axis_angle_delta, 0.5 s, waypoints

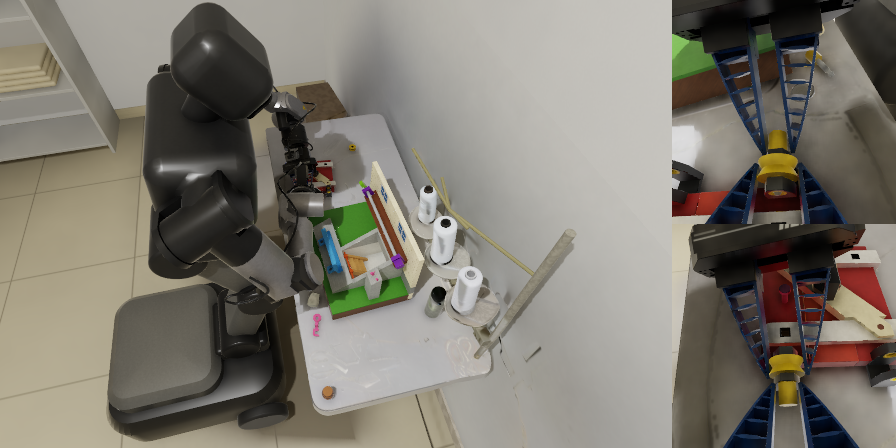R 216 224 30, 12 72 -68, 99 -14 3, 17. L 221 256 24, 0 -87 -49, -97 12 -22, 27. Camera 115 -677 1085, 14 58 -80, 97 -23 0

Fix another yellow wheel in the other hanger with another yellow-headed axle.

right position: -0.1 -0.3 0.3; gripper: 1.9
left position: -0.1 0.5 0.2; rotation: 0.59 0.49 0.64 0.2; gripper: 3.2
